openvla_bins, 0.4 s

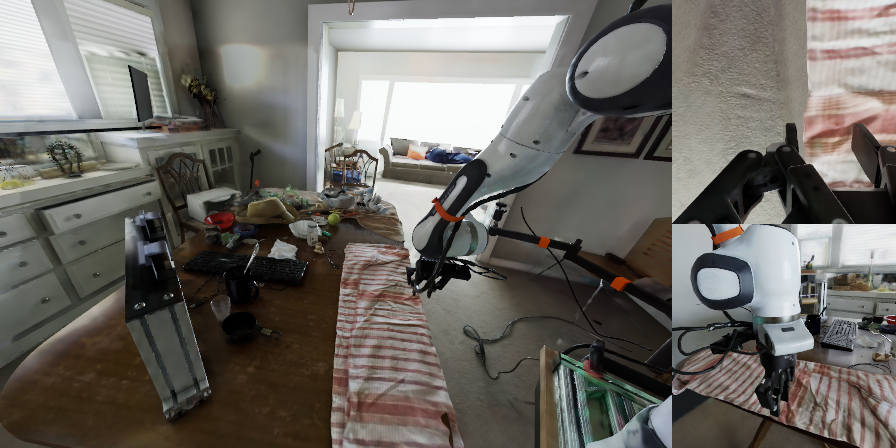R 291 235 798, -8 89 44, -99 -13 9, 45. Camera 588, 7 -89 -44

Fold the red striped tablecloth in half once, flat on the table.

127 134 131 128 128 128 131
